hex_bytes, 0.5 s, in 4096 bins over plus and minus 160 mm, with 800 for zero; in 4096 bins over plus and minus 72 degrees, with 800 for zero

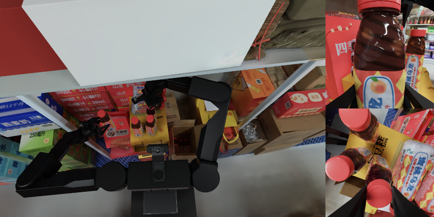R -91 870 470, -21 97 -10, -47 -1 88, 36. L -347 964 415, 86 -10 50, 50 -1 -87, 55. Camera 1699, -2 89 46, 100 2 0

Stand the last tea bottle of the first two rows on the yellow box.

94287D87682B7F56DEFFF800800800800800800DA7
